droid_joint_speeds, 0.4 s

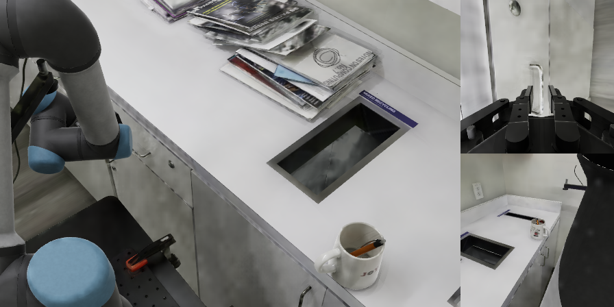R joints -125 -39 116 -185 -119 138, 326 485 -64, 56 -5 -83, -83 -5 -56, 21. Camera -92 -488 1020, 42 52 -74, 77 -63 0

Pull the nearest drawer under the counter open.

[-0.05, 0.12, -0.06, -0.09, 0.02, -0.05, 0.75]
